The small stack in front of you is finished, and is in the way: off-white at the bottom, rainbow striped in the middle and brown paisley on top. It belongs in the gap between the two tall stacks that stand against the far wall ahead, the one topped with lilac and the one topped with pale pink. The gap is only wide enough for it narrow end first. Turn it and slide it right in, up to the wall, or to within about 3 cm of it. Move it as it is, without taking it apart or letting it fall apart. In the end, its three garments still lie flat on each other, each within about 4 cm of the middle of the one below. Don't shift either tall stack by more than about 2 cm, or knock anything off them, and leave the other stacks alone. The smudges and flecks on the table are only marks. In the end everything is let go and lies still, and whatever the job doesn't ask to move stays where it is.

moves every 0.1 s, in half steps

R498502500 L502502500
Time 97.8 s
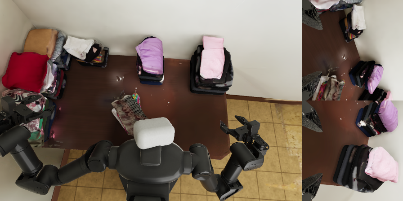C571 R616757314474560576595501531093e596767219 L367723330544558569584500445093e374732233

R498502498 L504506498
R488510495500498500500 L515522495500504500500
R481520490500496500500e475498467 L525536493498506500500e513504467
R466532482502494500500e455500453 L543562488496508502500e523512452
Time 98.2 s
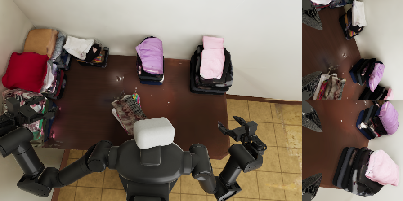C571 R613759314473559576594501533093e594767216 L370726330546557568582500443093e375733231

R461542474502492500500 L552582481496510504500
R451550471502490502500 L569602479494514503500
R445556470500490502500 L577610478494516503500
R441558470500490504500e417480433 L581612476496516502500
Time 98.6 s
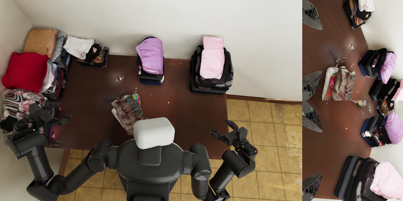C571 R604768308468558575592500540093e578770208 L382745326550561561577501436093e383740221

R441560470502490504500e419466427 L579614476496516502500
R442564462500490502500 L581616476494516501500e549520451
R439564464500490504500 L583618476494516503500e547512453
R439562467500490504500e480390403 L583618472494516503500
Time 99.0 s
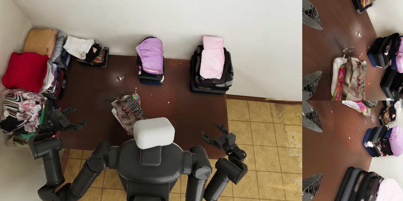C571 R590780303461555574588498548093e563759192 L399770321554565554569502428093e394746211

R440570456496488504500 L585616473494516501500
R438568457495488506500 L585616473494516501500
R438564461497490506500e496428461 L587614473494516501500
R439562464500488504500e499442472 L585610473494516501500
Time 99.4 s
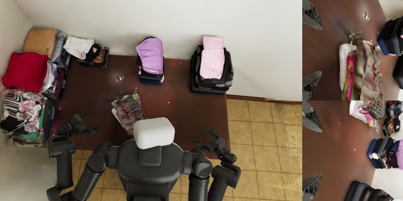C571 R578792296454554571583498555093e561742180 L414793317557568546561502421093e400747205

R441562464498488504500 L583606474494516501500
R449552473500492504500 L571594477494514499500
R456542477500494504500e515468488 L563580478494512499500
R470532481500496504500e531464487 L544558484496508500500
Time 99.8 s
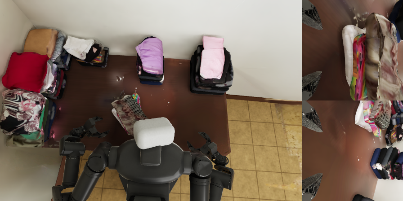C571 R570800292450553569580499560093e561737178 L426810314559570539555501416093e402748205

R476524481498494502500 L533540487498508500500
R487514491 L519524494
R492506497e537472496 L510512497
R496504498e537472496 L504504498
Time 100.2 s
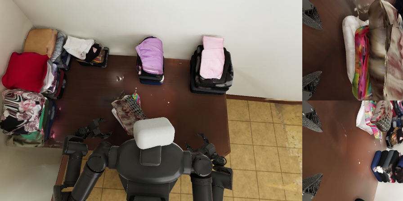C571 R567803291448553567579499562093e566733177 L430815312561571537552500414093e401748205

R495506491
R500504498
R500502498
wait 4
L504502500498498504500
L508506501495498508500
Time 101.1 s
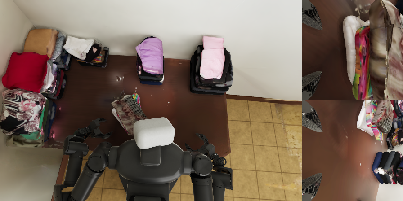C571 R567804290448553567578500562093e568731177 L430816312559572536553500415093e401748206

R498500500e536472500 L522510504491496513500
R498500500500502500500e548462499 L529516507488494519500
R493506493498502502500 L547514515486498523500
R494502499500506502500 L552514520481500526500
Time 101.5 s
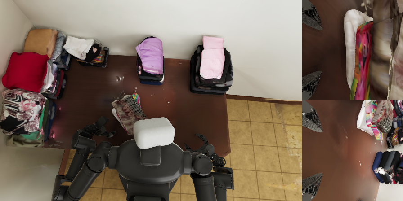C571 R566804289448553567579500561093e572727176 L435820314544585530557499418093e395750213

R494502503502508500500e532466501 L556506526486502523500
R491502505502510500500e542458500 L551502527490504519500
R486506497500510502500 L542500522495504510500
R486504501502512502500 L538496522
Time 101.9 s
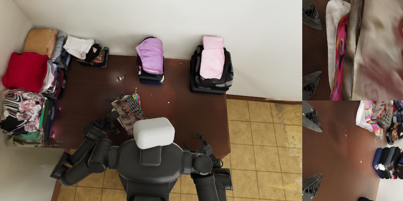C571 R565805290453552571583500555093e574722176 L443821318535591524557500418093e387757234

R486502503504514502500e518470500 L530498519
R485500505504516502500e530464501 L530498519500504500500
R480506496500514504500 L532500521500508500500
R482506498502516502500 L536500522500510500500
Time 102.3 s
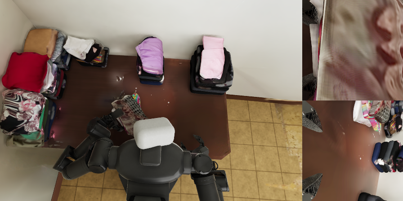C571 R562806290459551576588500548093e574719175 L449821321535591523554500416093e388760242

R486502501504518502500e514478501 L542500524500512500500
R486502501502516502500e530476505 L553498528500514498500
R481508494500514504500 L559496530500514498500
R482506498502516502500 L561496531500514500500
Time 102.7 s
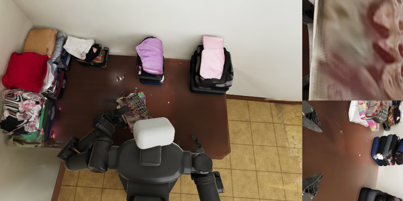C571 R559807291468549581593499537093e574718175 L459822327537591520547500412093e389764257

R486504501502518502500e516488504 L563496529500516500500
R488504501502518502500e530488505 L566498527500516498500
R483506494502514504500 L566498523500514498500e532516564
R485506492502516502500 L566498521500514498500
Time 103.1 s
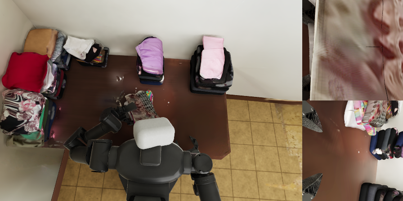C571 R556808291476547585596499527093e573718175 L470822332538591516538500408093e394766271

R490506497502518502500e514498503 L568496519500516498500
R490504497502518502500e525500507 L566496519500516498500
R485506494500516502500 L569496517500514500500
R485506494500516502500 L569498515500514500500
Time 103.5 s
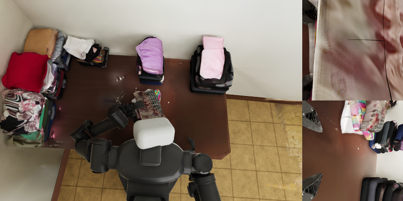C571 R553809291485545588598499517093e573719175 L481822336539591513531500405093e400767282

R488506495502518502500e512510503 L569496515500516498500
R490506495502518502500e523512506 L567496513500516498500
R485508492502514502500 L569496511500514498500
R489506493502516502500 L571496509498516498500
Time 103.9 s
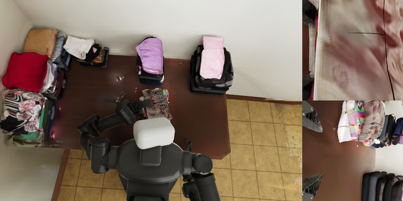C571 R550810292495543590600500506093e571723175 L495822339541591509520500402093e410768293

R495506493500516502500e514510505 L572496507498516500500
R495504493500514500500e527512507 L570496507500514500500
R493504491500510500500 L570496503500514498500
R495506489498510502500 L568498501500516498500
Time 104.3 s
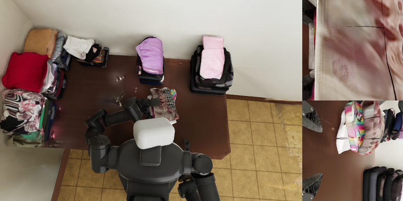C571 R548811292501542591600500499093e571725176 L507822341541591505512500401093e418767300

R501504490498510502500e523506506 L566496501500516500500
R501504490500508500500e533508509 L566496499500514500500
R499504490 L559496498500512498500
R503504488 L549496497498512498500
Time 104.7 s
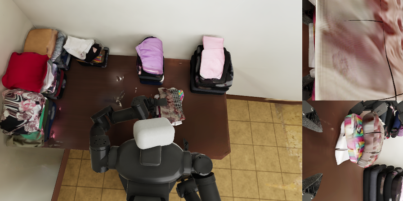C571 R547812293504541591600500495093e573728177 L520822341542591501503500400093e427766305

R507502489 L532498497498508500500
R507502489 L523496496e520504502
R507500489e529498507 L513496495e510506497
R507500489e529498507 L509500495
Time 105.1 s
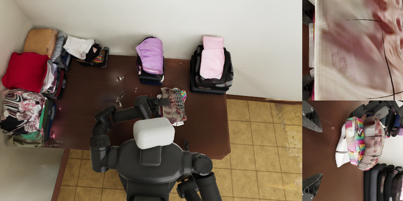C571 R548812292505542591600500495093e575728177 L523821341542591500500500400093e431765306

R501500492 L504500496
R502500496 L505498494
R502502496 L505498494
L504498496
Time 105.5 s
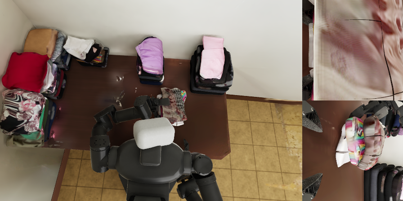C571 R548812291505542591600500494093e576728177 L523822341542591500500500400093e431765306

L504498496
L504498496
hold
hold
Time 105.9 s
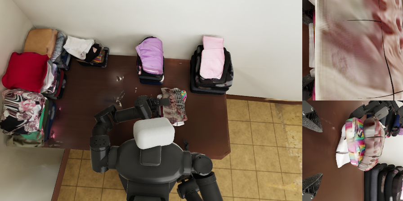C571 R548812291505542591600500494093e576728177 L523821341542591500500500400093e431765306

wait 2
L504500498500502500500
L508500499
L516500500500506500500
L524500501500510500500
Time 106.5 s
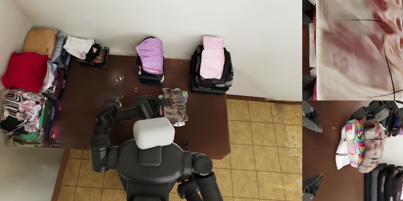C571 R548812291505542591600500494093e576728177 L526821340542591498497499400093e432765307

L526500499502510500500
L526502499502510500500
L520502500500506500500
L512500501500504502500
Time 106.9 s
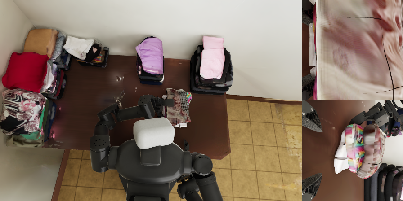C571 R548812291505542591600500494093e576728177 L530821340543590496491500400093e435764309

L504500502
hold
hold
hold
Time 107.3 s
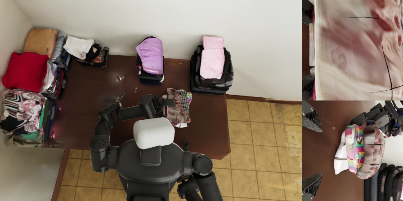C571 R548812291505542591600500494093e576728177 L531821340542591496490500400093e436763310

hold
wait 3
R500502504500502500500 L492500503
R501506508502504500500 L483500504500500498500
R502514518506504501500 L453496505500498496500
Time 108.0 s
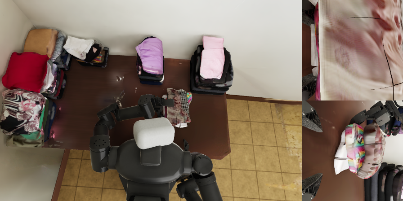C571 R548812292506542591600500493093e575729177 L530821340542590496489500401093e435763310

R501520526508506499500 L427494508499498494500
R500526542508508499500 L415488509499494492500
R501528552510510499500e493574529 L413480507499492492500
R502524561510512499500e498578536 L416468499499486490500
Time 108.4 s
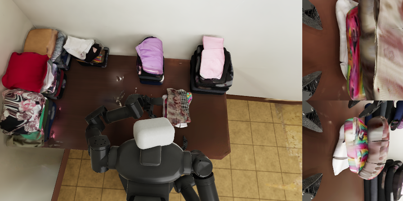C571 R549818300513536592599500486093e572741181 L514817340549587496492500400093e417764303

R497518566508510499500 L416462497499478488500
R500510562506508501500 L424458492499474486500
R502504555504506500500 L433458491501474488500
R501502544e515538530 L456470493501482492500
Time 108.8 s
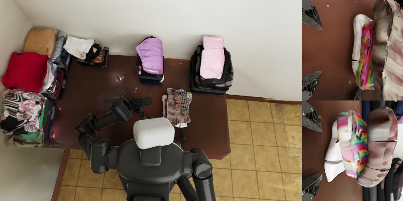C571 R549821310518533593598500481093e569751186 L502809339556583504506500400093e405766292

R502498540502504500500e525534531 L474484495500488496500
R498494540 L486496499500494498500
R498494540 L492500501
R502494542 L494502503
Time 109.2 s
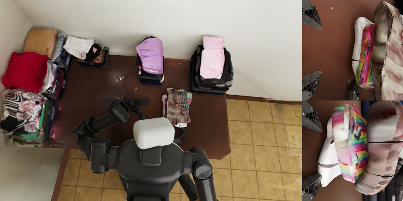C571 R549822317519534592598500480093e572757191 L499807338558581506510500401093e403766288

R503490551e515530532 L494502503
R504490563e518536540 L494502503
R501488570 L494502503
R502488575 L496502502
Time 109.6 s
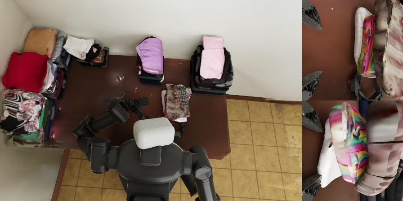C571 R549822329519534592598500480093e573764199 L499807338558581506511500401093e403766288

R502488579 L496502500
R505488583
R505488583e508542561
R505488583e511540566
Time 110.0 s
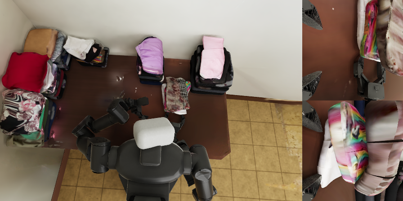C571 R550822343519534592598500479093e572772209 L499807338557582506511500401093e403766288

R503488583
R504488581
R506488581
R508488581502500500500e507526569
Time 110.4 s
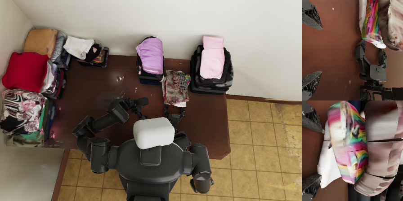C571 R550822358519534592598500480093e572778221 L499807338557582506511500401093e403766288

R510488581500500502500e510524573
R508488581498500500500
R508488581498502500500 Le508506499
R508486581498502502500 Le508506499
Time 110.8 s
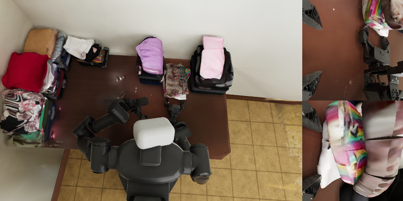C571 R551823373519538591598500480093e572782235 L498807338557582507511500401093e403767287

R510486581e508510579 L504500498
R510486581500500500500e514504582
R510486581
R506486581500500500500
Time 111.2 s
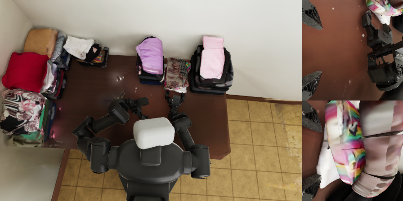C571 R552822388519539590598499480093e572784249 L499807338557582506511500401093e404767287

R506488579
R507488571
R508490561500502502500e509490563
R505492551e516486556
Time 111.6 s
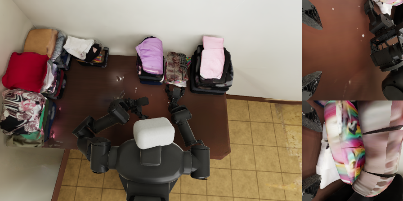C571 R553822400519541589598500479093e571783261 L499807338557582507511500401093e404767287

R503490547
R502490538
R500490534
R499492526e511490527
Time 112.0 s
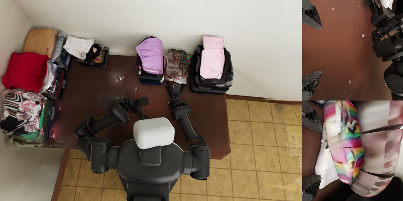C571 R554822406519541589598500479093e572781268 L499807338557582507511500401093e404767287

R500492520e518488524
R501492512
R501492508
R501492506
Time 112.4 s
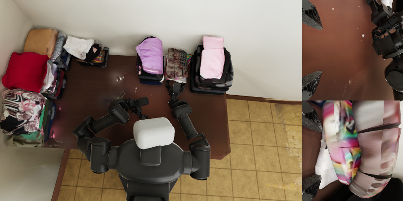C571 R554822408519541589598500479093e574780271 L499807338557582506511500401093e404767287

R499492506
R500492504
R500492504
R500492504
R500492504
R500494504
R500494504
R502494502
R502496502
R500496502
R500496502
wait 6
R499498490
R498498480
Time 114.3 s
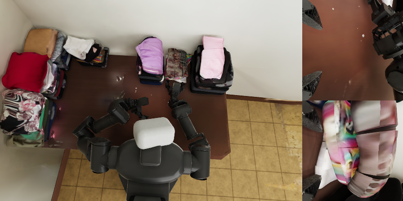C571 R553820408519540590598501479093e574780269 L499807338557582506511500401093e404767287

R496500441
R494506407
R490510386490498499500
R486504382488498501500
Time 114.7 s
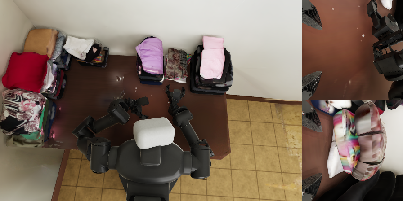C571 R553817395519540590598500479093e579781259 L499807338557582506511500401093e404767287

R488478388481498504500
R487468390473498505500
R493444409473500505500
R494444419471500505500
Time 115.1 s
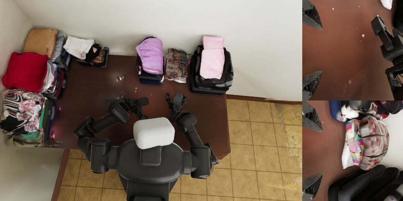C571 R550807372517556581598500479093e583781249 L499807338557582506511500401093e404767287

R495460451481500504500
R499478476492500501500e482506502
R500502484494498499500
R497508490
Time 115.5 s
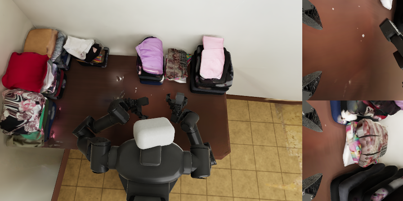C571 R551801368516560579598501479093e581781250 L499807338557582506511500401093e404767287

R497514490
R495516489
R497516490
R497516490
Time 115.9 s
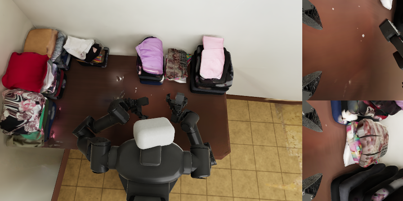C571 R550801368516560578598501479093e581781250 L499807338557582506511500401093e404767287

R497512494
R498508496
R498506498
R498504498
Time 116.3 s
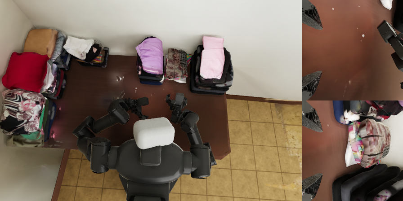C571 R550802367516561578598500480093e581781250 L499807338557582506511500401093e404767287

hold
hold
hold
hold
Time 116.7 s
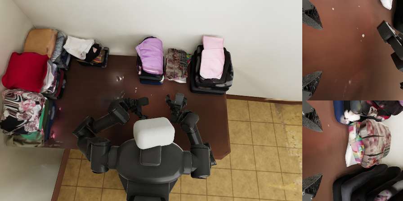C571 R550803367516561578598500480093e581781250 L499807338557582506511500401093e404767287

hold
hold
hold
hold
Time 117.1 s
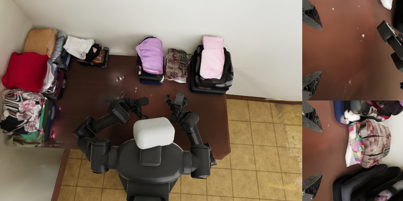C571 R550803367516561578598500480093e581781250 L499807338557582506511500401093e404767287

hold
hold
hold
hold
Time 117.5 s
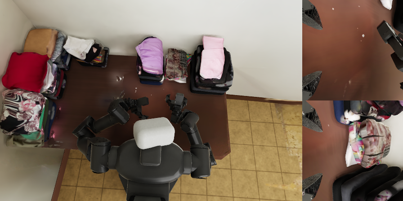C571 R550803367516561578598500480093e581781250 L499807338557582506511500401093e404767287

done
